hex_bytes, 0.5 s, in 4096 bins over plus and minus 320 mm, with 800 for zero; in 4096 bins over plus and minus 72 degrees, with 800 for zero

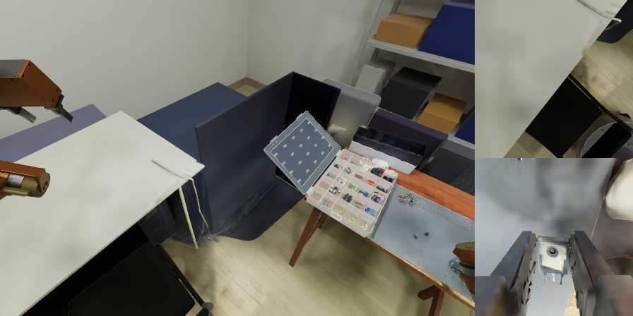R 818 686 217, -7 99 -12, 85 0 -53, 15. L -454 320 449, 3 94 34, 100 -2 -2, 84. Base. Camera 728, 0 72 70, 100 0 0

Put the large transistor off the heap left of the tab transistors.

7E57A574B8028007FCDD9800800800800800800007800800800
